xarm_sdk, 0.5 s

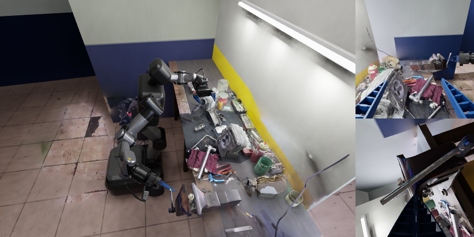R 67 -762 144, 83 -53 -20, 0 35 -94, 0. L 369 -260 312, 3 -100 0, -100 -3 -1, 100. Camera 36 -1163 1060, 10 71 -70, 99 -14 0
right.set_servo_cartesian([67.5, -761.7, 144.2, -102.0, 16.9, -125.9])
right.set_gripper_position(0)
left.set_servo_cartesian([369.5, -259.5, 311.5, -107.6, -89.6, -160.8])
left.set_gripper_position(843)

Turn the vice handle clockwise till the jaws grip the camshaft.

right.set_servo_cartesian([67.5, -789.4, 155.5, -102.1, 16.6, -125.9])
left.set_servo_cartesian([369.5, -259.4, 311.7, -104.7, -89.6, -163.7])
left.set_gripper_position(848)
